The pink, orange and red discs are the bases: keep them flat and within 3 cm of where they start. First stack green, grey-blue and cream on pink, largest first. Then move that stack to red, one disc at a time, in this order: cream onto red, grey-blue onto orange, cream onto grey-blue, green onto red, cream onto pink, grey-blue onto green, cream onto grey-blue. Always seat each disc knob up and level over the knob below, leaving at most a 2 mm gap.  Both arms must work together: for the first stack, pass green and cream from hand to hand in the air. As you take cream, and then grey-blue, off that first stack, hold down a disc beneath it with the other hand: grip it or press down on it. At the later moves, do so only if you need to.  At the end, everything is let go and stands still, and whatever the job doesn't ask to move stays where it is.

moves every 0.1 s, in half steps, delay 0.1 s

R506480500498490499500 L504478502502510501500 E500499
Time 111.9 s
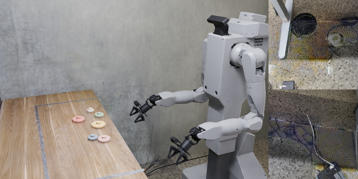C519 R497738763423559476461485591089e640712816 L557744632432563462462515591089e694712697 E500538

R516456498496482498500 L507456505502522501500
R522426505496472498500 L513426499502532501500
R527414507496466498500 L521414491502534501500
R528410510496462498493 L522410494502538501500
R530410511497462497493 L522412494502538501500
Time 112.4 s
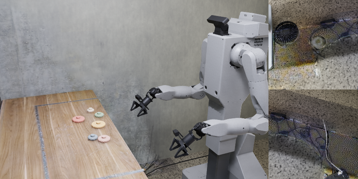C519 R502724762431560459442490581087e636710829 L558730634424562482484509598089e700709683 E500538

R532410511497462497493 L523412497502538501500
R534408512496464498500 L523408497502538501500
R541414511496464498495 L523408497501538503500e532440383
R548418509497462497500 L523410497501540503500e528434386
R559426510497462497495e469440600 L527408498501542503500e525428389
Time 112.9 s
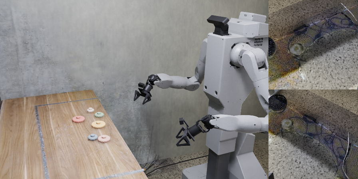C519 R510702763451559436419495558077e626700852 L564711636422561511517503599089e709698659 E500538

R564430514496462498500e476436598 L531402498501542503500e521424394
R573440513496462498500 L537402500501542503500e523422403
R573448513497464497500 L542408504501542503500
R545472506499480497500 L532436501499530502500
R519494501499492497500 L520464498497516501500
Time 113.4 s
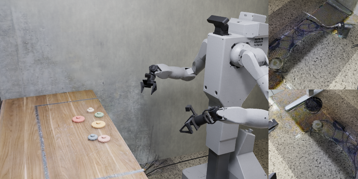C519 R524687766473558423405499532073e621687871 L572689637429558540549500587089e714683638 E500538

R508502497e497486516 L512482503500510500500
R508504497e497484518 L511486509503510499500
R507504499 L509486504500508500500
R504502500 L508488501500506500500e508478482
R503500497 L508488501500506500500e508478482
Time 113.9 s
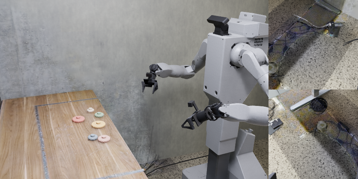C519 R526686766476558422404499529073e620684875 L575684638433557547557500582089e715678633 E500538

Re496484516 L508488501498508499500
Re494482519 L508494501
R502502501 L504498502
hold
hold
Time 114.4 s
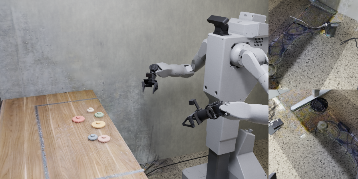C519 R526686766476558422404500529073e619682876 L576681638435557549560500580089e716675630 E500538

hold
hold
hold
B505499500
B510498500
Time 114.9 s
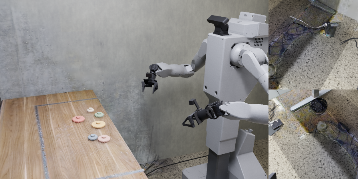C519 R526686766476557422404500530073e619682876 L576681638435557550560500580089e716675630 E500538

B514497500
B518496500
B519495500
B520494500
B520494500
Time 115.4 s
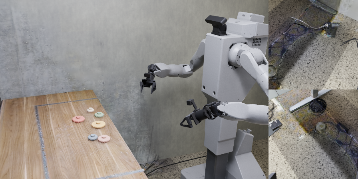C519 R522686765476557422404500529073e615682875 L572681637435557550560500580089e712675629 E500538

B520494500
B520494500
B520494500
B520494500
B520494500
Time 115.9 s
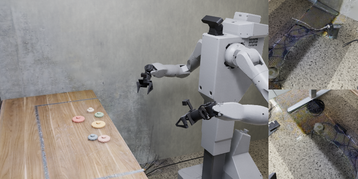C519 R516686764476557422404500529073e609682874 L566681636435557549560500580089e706675628 E500538

B520494500
B520494500
B520494500
B520494500
B520494500
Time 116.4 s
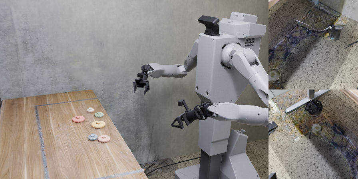C519 R510686763476557422404500529073e603682873 L560681635435557549560500580089e700675627 E500538

B520495500
B520495500
B520495500
B520494500
B520494500
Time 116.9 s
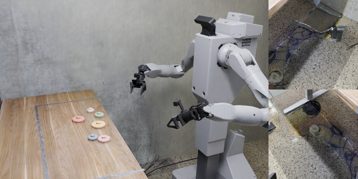C519 R504686762476557422404500529073e597682872 L554681634435557549560500580089e693675626 E500538

B520494500
B520494500
B520494500
B520494500
B520494500
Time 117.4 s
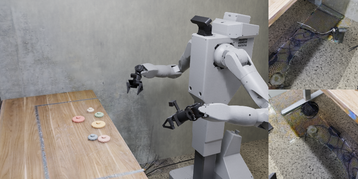C519 R497686761476557422404500529073e590682871 L548681633435557549560500580089e687675625 E500538

B520494500
B520494500
B520494500
B520494500
B520494500
